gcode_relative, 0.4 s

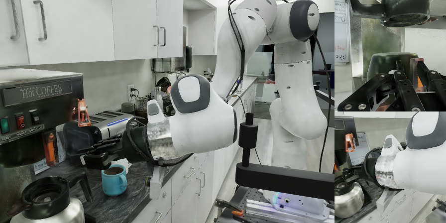R 347 627 264, 84 48 -25, -50 87 -1, 27. Camera -83 899 492, 56 -79 -25, -82 -58 0

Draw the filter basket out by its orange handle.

G91 G1 X-9.6 Y11.2 Z8.5 A2.8 B-5.3 C0.2 S48.1
